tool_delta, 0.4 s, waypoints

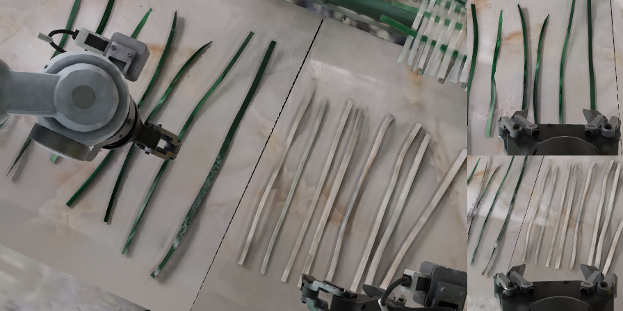R 134 799 64, -21 90 39, 95 28 -13, 89. L -132 835 278, 8 98 18, 91 0 -41, 89. Camera 956, 0 96 29, 100 0 0

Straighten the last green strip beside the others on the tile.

R500500500500500500501 L486469478500508501501
